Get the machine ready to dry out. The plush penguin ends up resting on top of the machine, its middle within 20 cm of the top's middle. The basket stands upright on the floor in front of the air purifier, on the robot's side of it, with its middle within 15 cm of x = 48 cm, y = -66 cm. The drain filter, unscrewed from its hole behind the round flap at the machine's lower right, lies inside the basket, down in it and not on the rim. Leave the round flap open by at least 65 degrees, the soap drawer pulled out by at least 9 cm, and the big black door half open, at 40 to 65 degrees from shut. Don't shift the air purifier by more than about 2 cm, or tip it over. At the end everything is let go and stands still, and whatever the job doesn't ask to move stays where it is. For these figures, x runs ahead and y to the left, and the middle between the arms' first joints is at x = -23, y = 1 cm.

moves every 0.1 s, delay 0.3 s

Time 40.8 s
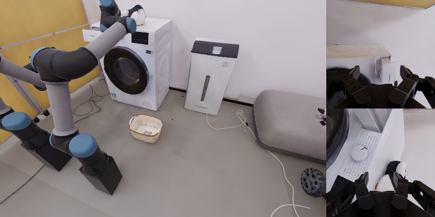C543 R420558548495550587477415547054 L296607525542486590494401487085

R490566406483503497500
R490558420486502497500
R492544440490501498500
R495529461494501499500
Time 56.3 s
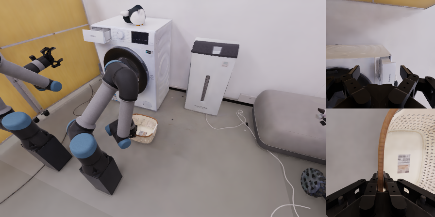C543 R439747428506599516535483592006 L296607525542486590494401487085

R501497500
hold
hold
hold
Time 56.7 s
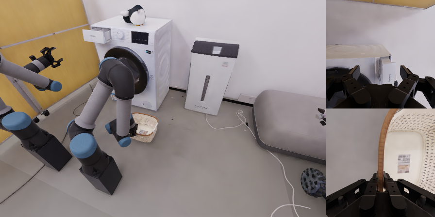C543 R440744428506599516535483592006 L296607525542486590494401487085

hold
hold
R505502504
R520505514500497500494
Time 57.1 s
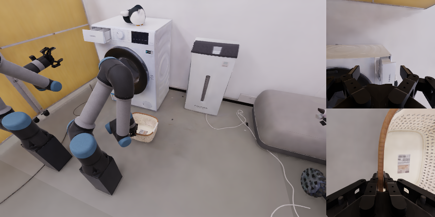C543 R440744428505599516535483592006 L296607525542486590494401487085

R543509529500495500494
R568511545500491499494
R589508558500489499494
R603502565500487499494
R606494566500487499494
R598487559500488500494
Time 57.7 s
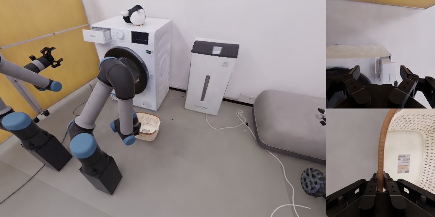C543 R449746433505599516531483593006 L296607525542486590494401487085

R577486546500491500494
R552488531500494500494
R531491518500496500494
R517495510
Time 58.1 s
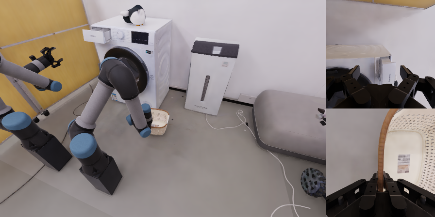C543 R470746447504599516522483596006 L296607525542486590494401487085

R509497505
R505498503
R503499502
R502499502
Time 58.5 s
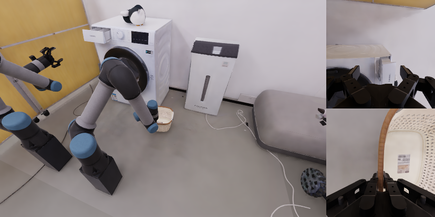C543 R482744454502599516518484597006 L296607525542486590494401487085

R502499501
hold
hold
R505501501
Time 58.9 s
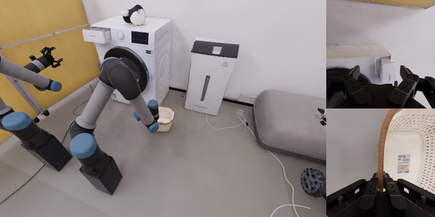C543 R483743454502599516517484597006 L296607525542486590494401487085

R521503504
R545506507500498500494
R572509509500496500494
R598511508500495500494
R618512504500493500494
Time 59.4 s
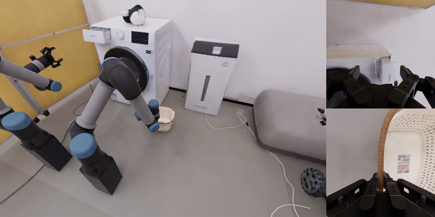C543 R485743455503599517517483597006 L296607525542486590494401487085

R632511498500493500494
R603509496499494501494
R605508490499494501494
R601507485500494501494
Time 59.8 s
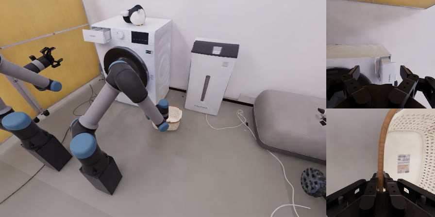C543 R507744457503598517513483598006 L296607525542486590494401487085

R600506481500494501494
R590505479500495501494
R570504481500496501494
R546504486
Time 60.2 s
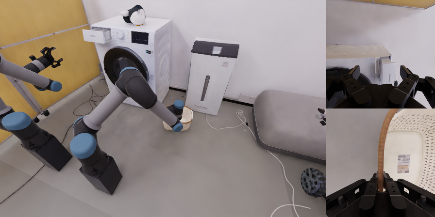C543 R534745456502599517508483598006 L296607525542486590494401487085

R525504491
R512505495
R504505497
R500505498
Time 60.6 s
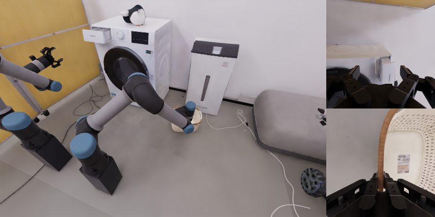C543 R553745451501598517504483598006 L296607525542486590494401487085

R499505499
R498505499
R498504500
R499503500
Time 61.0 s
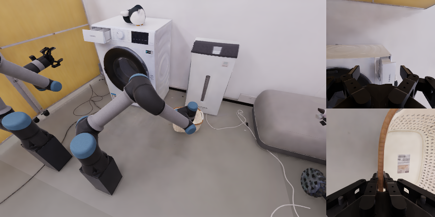C543 R555745451501598517504483598006 L296607525542486590494401487085

hold
hold
hold
hold
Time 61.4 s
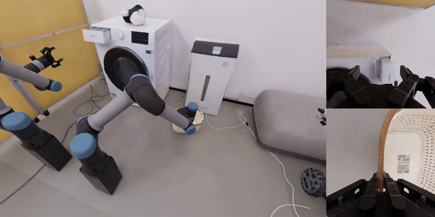C543 R555747450500599517504483598006 L296607525542486590494401487085

R500504500
R500509500
R500514500
R500518500
R500520500
R501521500
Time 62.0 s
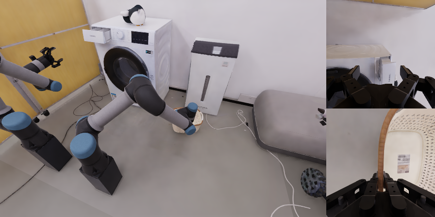C543 R555748450500599517504483598006 L296607525542486590494401487085

R501516501
R501511501
R500506500500500499534
R500503500500500499534
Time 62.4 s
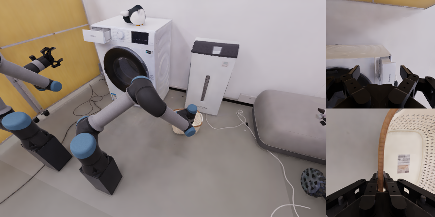C543 R555752450500599517504483598006 L296607525542486590494401487085

R500502500500500499534
R499501500500500500534
R499501500500500500526
R498501500500500501512
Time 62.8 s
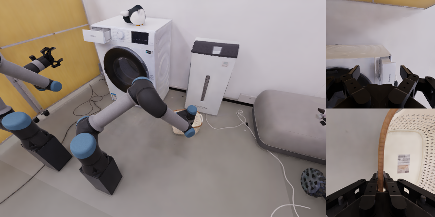C543 R555754450501598517504483598010 L296607525542486590494401487085

R498501500
hold
hold
hold
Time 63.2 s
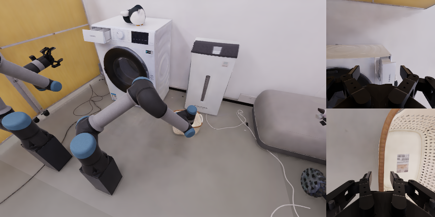C543 R555754450501598517504483598040 L296607525542486590494401487085

hold
hold
hold
R501494499
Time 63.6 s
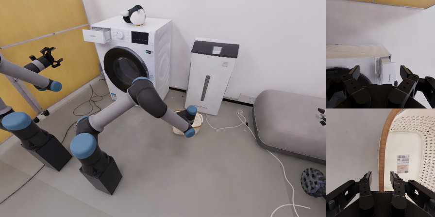C543 R555755450500598517504483598040 L296607525542486590494401487085

R501488498
R501482497
R501477496
R502473495
R502472495500500499488
R503471495500500499488
R503470496500500499488
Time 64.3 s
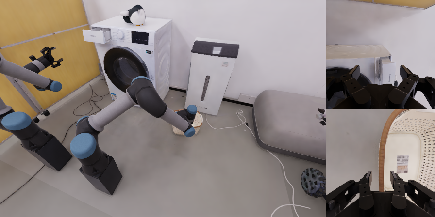C543 R554752450500599517504483598040 L296607525542486590494401487085

R503470496
R503470496500500499495
R503470496
R502470496
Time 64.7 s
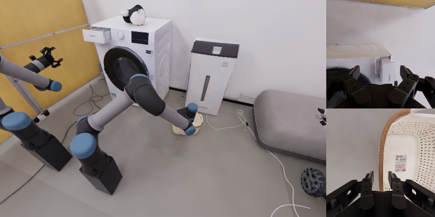C543 R554747449500599517504483598030 L296607525542486590494401487085

R502470497
R502470497
R503470498
R503476498
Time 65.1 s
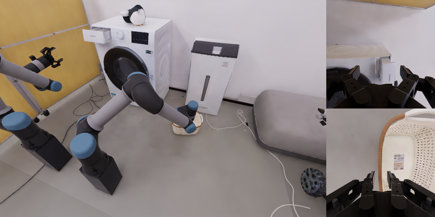C543 R554741449500599517504483598028 L296607525542486590494401487085

R503482498
R503488498
R502492498
R502494499
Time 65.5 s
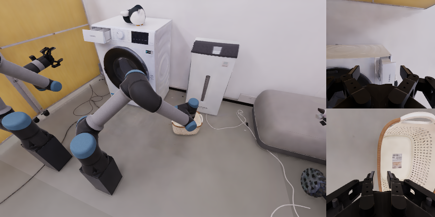C543 R554735449500599517504483598028 L296607525542486590494401487085

R502497499
hold
hold
hold
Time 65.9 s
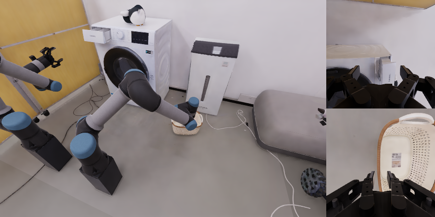C543 R554732448500599517504483598028 L296607525542486590494401487085

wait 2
R497502502
R490503507502500503500
R479505514504501506500
R464507523506501511500
R447508532509502516500
R431507541511504521500
R416505548513505525500
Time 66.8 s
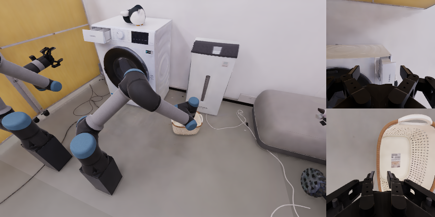C543 R554732449500598518504482598028 L296607525542486590494401487085

R403501554515507530500
R392496558516509535500
R382489560516510539500
R407489547512508531500
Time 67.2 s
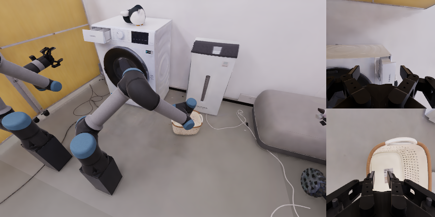C543 R538735458484595527510474596028 L296607525542486590494401487085

R403482547511510534500
R399475548511512537500
R390466551511515543500
R384458553510518549500
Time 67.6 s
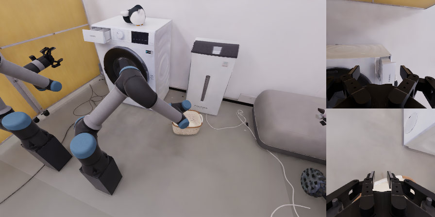C543 R513733471461583541526467591028 L296607525542486590494401487085

R410465541507514539500
R413460540506516542500
R417455539504518545500
R417449541503520550500
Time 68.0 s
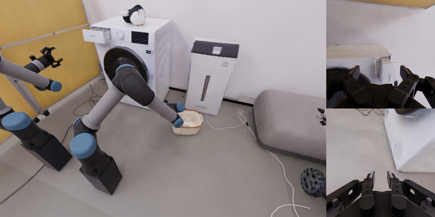C543 R489727483442562553546471584028 L296607525542486590494401487085

R420446541501523554500
R428446539499525556500
R438450536496526557500
R450456532494527556500
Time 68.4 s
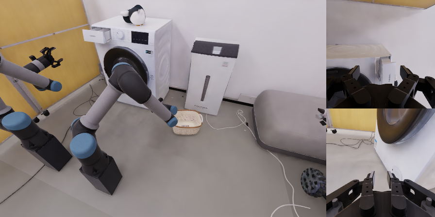C543 R468717492433535565566488574028 L296607525542486590494401487085

R460464527492527555500
R470473523491527552500
R478482518490526550500
R485491513489526546500
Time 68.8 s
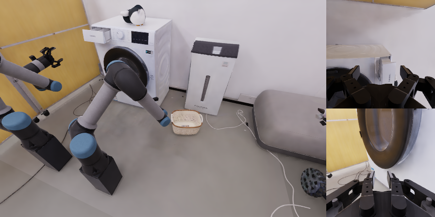C543 R453704501439505579577524559028 L296607525542486590494401487085

R490499508489525543500
R493505503488524539500
R496510499489522535500
R497513496489520531500
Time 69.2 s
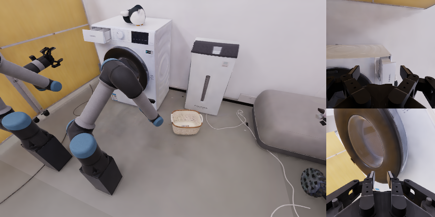C543 R447699506459490591570560538028 L296607525542486590494401487085

R498515494490518526500
R498515493491515522500
R498513494493512517500
R498510495495508512500
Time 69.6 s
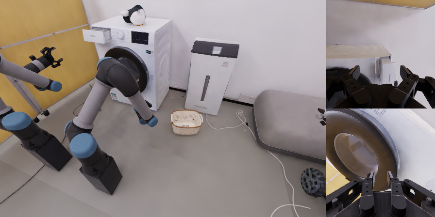C543 R446701506481489598554582520028 L296607525542486590494401487085

R498506497497505508500
R498503498498503505500
R498501499499501503500
R498500500
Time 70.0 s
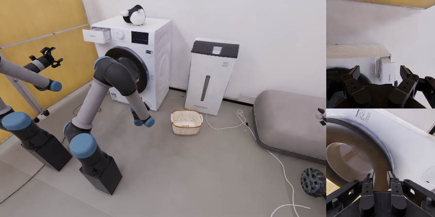C543 R446704505493493600543590509028 L296607525542486590494401487085

R498500500
R498500500
hold
R500505506500501501500
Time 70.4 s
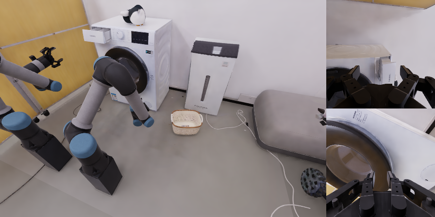C543 R446705504495494600540591507028 L296607525542486590494401487085

R504519521500503505500
R507542543499506510500
R506570566498509517500
R499598583498512522500
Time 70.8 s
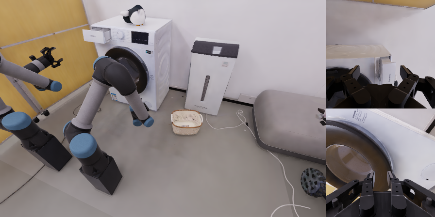C543 R445705505495494600539592507028 L296607525542486590494401487085

R497584568498510519500
R486600570498512520500
R475611565499513521500
R478591550499510517500
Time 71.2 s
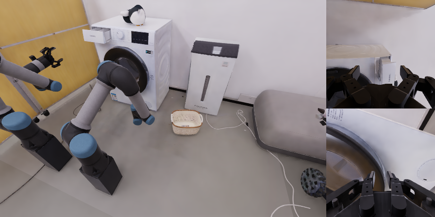C543 R447718518502495600529596504028 L296607525542486590494401487085

R471598545499510517500
R468592535499510515500
R471579526499508512500
R478558517499506509500
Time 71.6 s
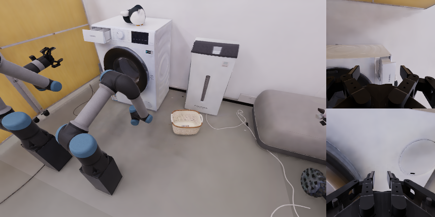C543 R443739533511497599514599501028 L296607525542486590494401487085

R486538509500504505500
R493522504500502503500
R497513501
R499508500
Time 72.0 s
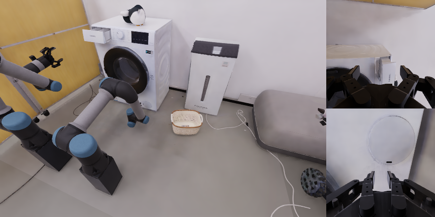C543 R436760541519499598502600500028 L296607525542486590494401487085

R500506499
R500504499
R500503499
hold
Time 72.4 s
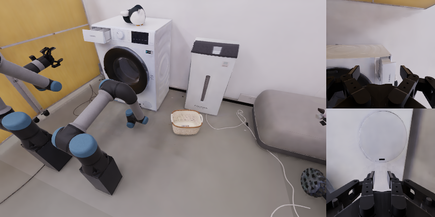C543 R435763542521500598500600500028 L296607525542486590494401487085

hold
hold
hold
hold
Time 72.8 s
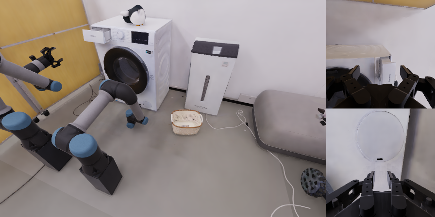C543 R435764542521500598500600500028 L296607525542486590494401487085

R502499506
R504499512
R505499513
R506500517
R506500518500501500500
R505501517
R508501511
